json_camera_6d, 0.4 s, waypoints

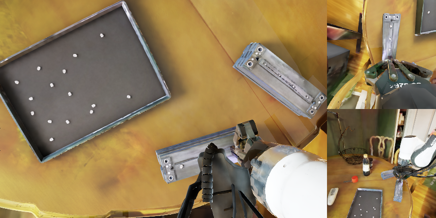R 132 73 649, -15 -9 98, -27 -96 -13, 5. Camera 681, 15 9 -98
{"arm": {"position": [0.132, 0.073, 0.649], "rotation": [-0.953, 0.280, -0.115, -0.266, -0.955, -0.129], "gripper": 0.005}}

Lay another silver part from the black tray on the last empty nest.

{"arm": {"position": [0.132, 0.073, 0.649], "rotation": [-0.952, 0.281, -0.120, -0.267, -0.956, -0.123], "gripper": 0.022}}
